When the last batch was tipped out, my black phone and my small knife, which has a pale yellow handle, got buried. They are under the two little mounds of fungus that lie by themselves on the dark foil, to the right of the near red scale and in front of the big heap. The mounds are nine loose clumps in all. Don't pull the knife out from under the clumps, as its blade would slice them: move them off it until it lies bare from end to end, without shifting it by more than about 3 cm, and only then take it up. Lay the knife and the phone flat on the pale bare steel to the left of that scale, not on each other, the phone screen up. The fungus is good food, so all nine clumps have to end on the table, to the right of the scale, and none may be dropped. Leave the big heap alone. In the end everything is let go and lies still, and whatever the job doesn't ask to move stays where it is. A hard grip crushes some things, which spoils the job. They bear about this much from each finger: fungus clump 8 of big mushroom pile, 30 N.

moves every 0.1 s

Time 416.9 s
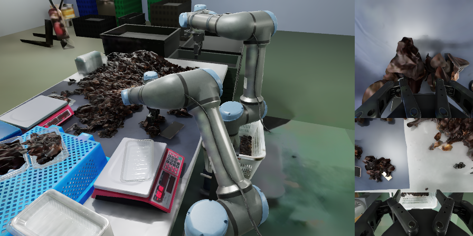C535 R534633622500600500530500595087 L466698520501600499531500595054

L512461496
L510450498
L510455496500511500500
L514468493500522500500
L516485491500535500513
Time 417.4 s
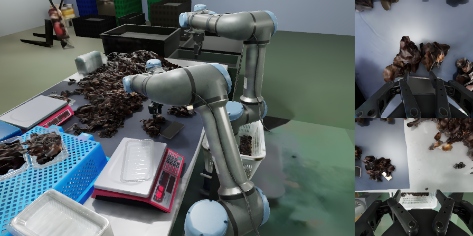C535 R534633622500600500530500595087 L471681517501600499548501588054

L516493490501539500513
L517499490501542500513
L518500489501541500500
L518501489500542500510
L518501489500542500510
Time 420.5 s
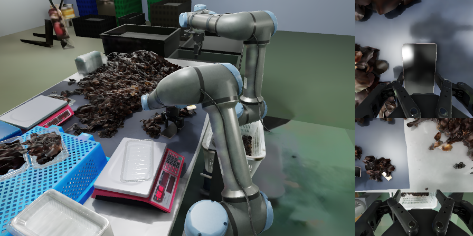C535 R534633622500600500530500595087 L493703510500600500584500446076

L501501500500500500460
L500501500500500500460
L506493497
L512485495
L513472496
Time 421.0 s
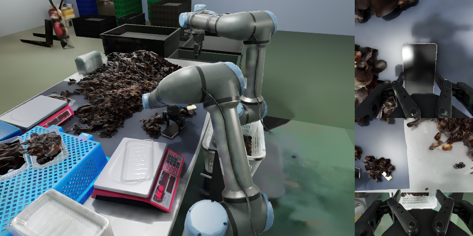C535 R534633622500600500530500595087 L495700509500600500584500446076

L508466498
L503466500
L501470501
L500482501
L500491501
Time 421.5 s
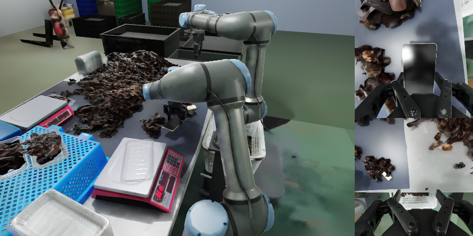C535 R534633622500600500530500595087 L497688509500600500584500446076

hold
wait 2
L498489490500498500490
L496479480500497500490
L493463463500495500490
L491455454500494500490
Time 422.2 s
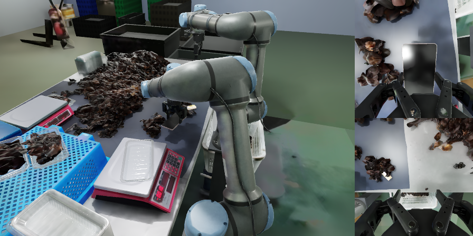C535 R534633622500600500530500595087 L495679500500600500586500449076

L489450444500492500490
L489453441500491500490
L488463434500491500490
L488471430500491500490
L486485425500492500490
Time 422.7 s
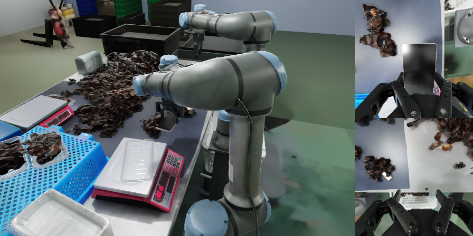C535 R534633622500600500530500595087 L490661471500600500592500462076

L487492424500492500490
R498507489 L486499423500493500490
R495514479 L487499424501492500490
R490523465 L486500423500492500490
R488527460 L487500424500492500490
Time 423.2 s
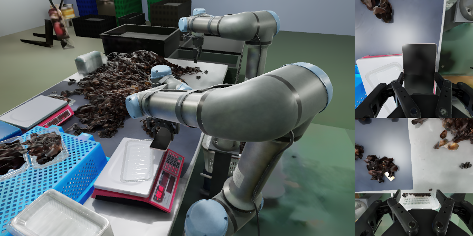C535 R532639614500600499530500595087 L484660435500600500596500474076

R487531455 L487500423500493500490
R487530456 L487500423500493500490
R487530456 L487500423500493500490
R487530456 L487501423500492500490
R487530455 L486502423500492500490
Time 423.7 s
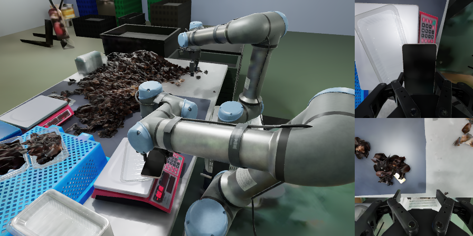C535 R526654593500600499530500595087 L478660400500600500599500485076

R487530455 L486502423500492500490
R488530456 L485503424500496500490
R488531456 L484504423
R487530457 L483507425
R487530457 L483510426
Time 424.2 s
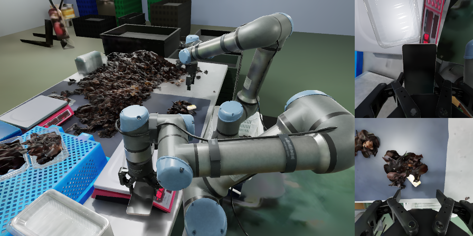C535 R521668573500600500530500595087 L471662364500600500600500490076

R490524466 L487525444
R493518473 L491538460
R496509487 L496551482
R498503494 L498554492
L500557500
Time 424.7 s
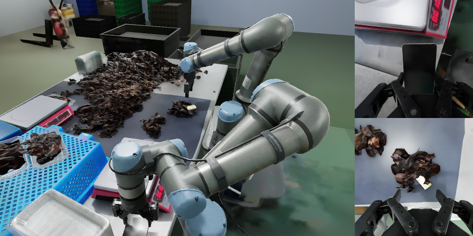C535 R518674564500600500530500595087 L467681351500600500600500490076

L500557500
L501549500
L501542500
L500528500
L501520500
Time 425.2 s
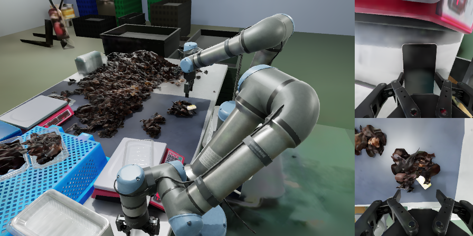C535 R518674564500600500530500595087 L467700351500600500600500490076

L500510500
L501506500
L500503500500500500514
L501501501500500500511
L500501501500500500511
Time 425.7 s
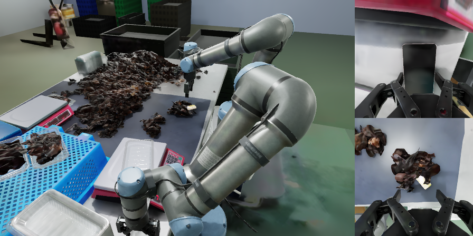C535 R518674564500600500530500595087 L467702351500600500600500490083

L501500501500500500509
L500491500
L500481500
L499466499
L500459499
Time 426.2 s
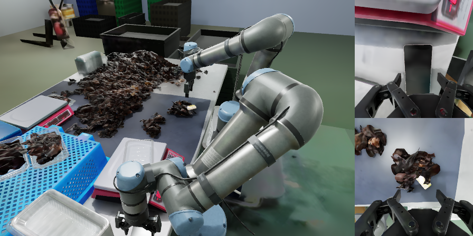C535 R518674564500600500530500595087 L468694351500600500600500490087

L499447499
L499440500
L499434501
L500433502
L502448516
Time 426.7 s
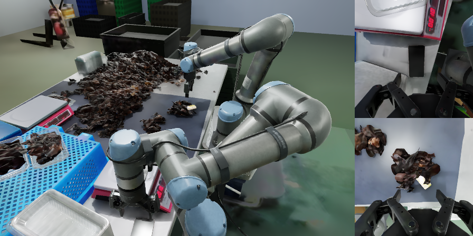C535 R518674564500600500530500595087 L467667352500600500600500490087

L505463530
L506484535
L504493528
L502500515
L500500506
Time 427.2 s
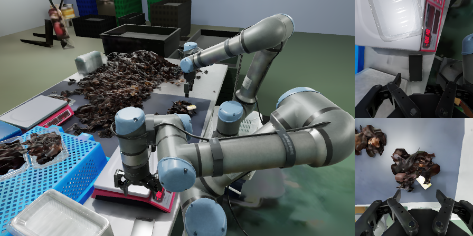C535 R518674564500600500530500595087 L469660363500600500600500490087

hold
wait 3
R497510490
R495521480
R493533474
R493537474
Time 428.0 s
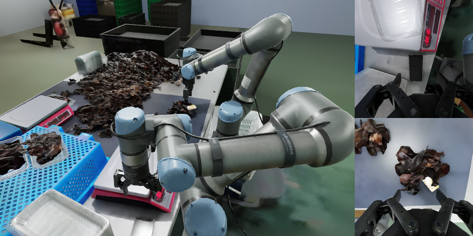C535 R517682557500600500530500595087 L469660363500600500600500490087

R495539484
R497537493
R500529500
R500521500
R500516500
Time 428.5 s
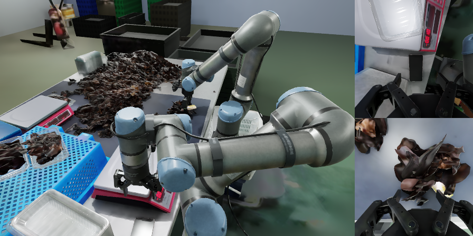C535 R516696554500600500530500595087 L469660363500600500600500490087

R500516500
R500510500500500500460
R499504500500500500460
R499500500500500500460
R499500500500500500460
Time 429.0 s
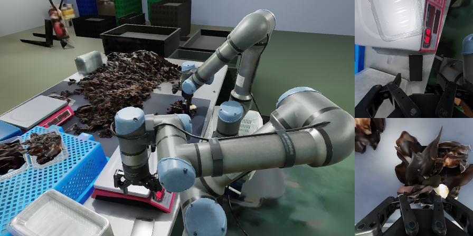C535 R516699554500600500530500595052 L469660363500600500600500490087

R500500501500500500460
R500500501500500500460
R500500501500500500460
R499500500500501500460
R500488500500500500460
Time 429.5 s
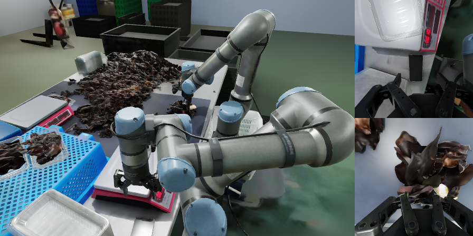C535 R516699554500600500531500595049 L469660363500600500600500490087

R500477500
R500470501
R499473501
R499483500
R500493500
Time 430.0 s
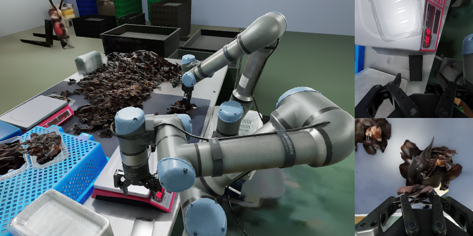C535 R516689554500600500530500595049 L469660363500600500600500490087

hold
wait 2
R500501488
R499501475
R498502457
R498502449
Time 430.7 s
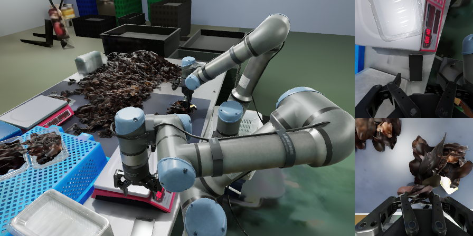C535 R515689544500600500530500595048 L469660363500600500600500490087

R498503443
R498503442
R498504442
R498504443
R498509453
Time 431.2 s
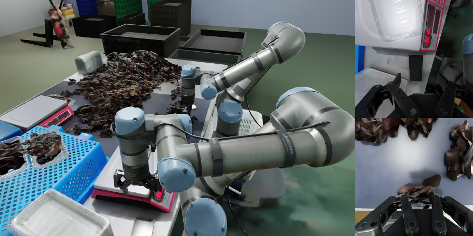C535 R514691517500600500530500595048 L469660363500600500600500490087

R498514462
R499517481
R500517492
R501515501
R501514500
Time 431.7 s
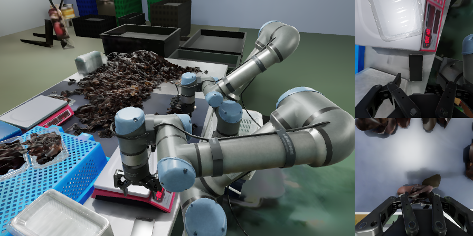C535 R514698510500600500530500595048 L469660363500600500600500490087

R500508500
R500504500
hold
R500499500
R500499500500500500515
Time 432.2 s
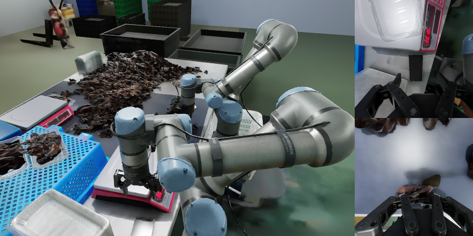C535 R514699510500600500530500595048 L469660363500600500600500490087

R500499500500500500515
R499496500500500500530
R499493500500500500524
R499476501500500500514
R500461501
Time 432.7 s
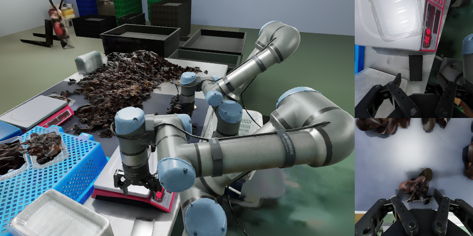C535 R514694510500600500530500595078 L469660363500600500600500490087

R497455517
R495461533
R492477551500501500510
R492489556500501500510
R492498561500500500508
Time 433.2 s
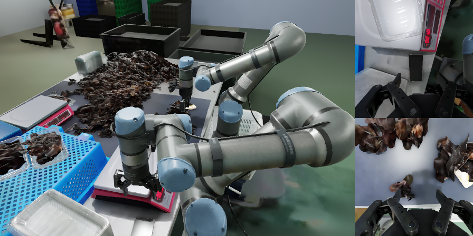C535 R511682529500600500531500595087 L469660363500600500600500490087

R491497561
R491497560
R491497558
R493497546
R495498535
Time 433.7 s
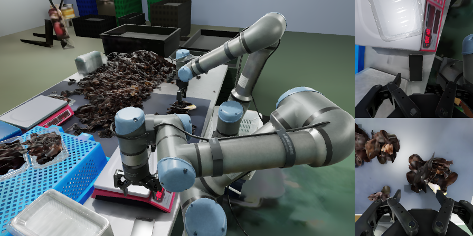C535 R507680554500600500530500595087 L469660363500600500600500490087

R498499517
R500499507
R500499500
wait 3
R493507505500506499500
R486514510500512499500
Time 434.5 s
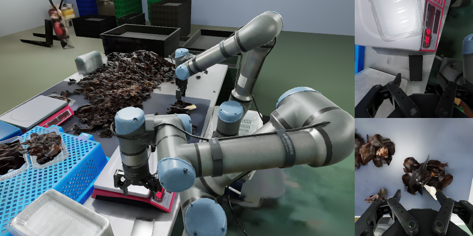C535 R505681558500600500534500594087 L469660363500600500600500490087

R485525512500513500500
R488530509500509500500
R495529504500504500500
R499524501
R501518499
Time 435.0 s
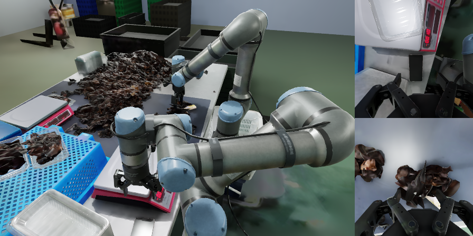C535 R501693561500600500544500590087 L469660363500600500600500490087

R500516500
R500514500
R501514499
R501509499500500500460
R501505500500500500460
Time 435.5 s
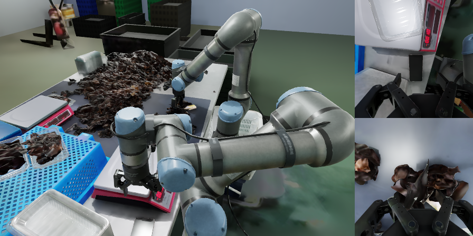C535 R501698561500600500544500590077 L469660363500600500600500490087

R500501500500500500460
R500501500500500500460
R501501500500500499460
R501501500500500499460
R502501499499500499461
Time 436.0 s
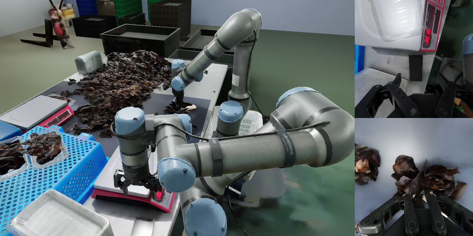C535 R501698561500600500544500590032 L469660363500600500600500490087

R502499498499500500466
R501489498500500500470
R502474497500500499471
R501470498500500500476
R500471499500500500482
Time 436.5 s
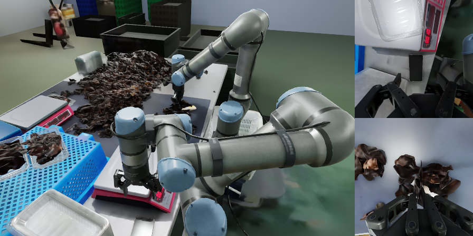C535 R502689560501600500544500590013 L469660363500600500600500490087

R500484500500500500486
R500493500500500500488
R499499500500500500488
R499500500500500500488
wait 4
R487494506
R475489511
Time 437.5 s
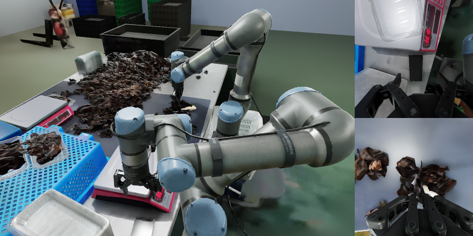C535 R499685561501600500544500590012 L469660363500600500600500490087

R458491519500497500490
R450498522500493500490
R443504526500490500490
R444506525500490500490
R455515520500493500490
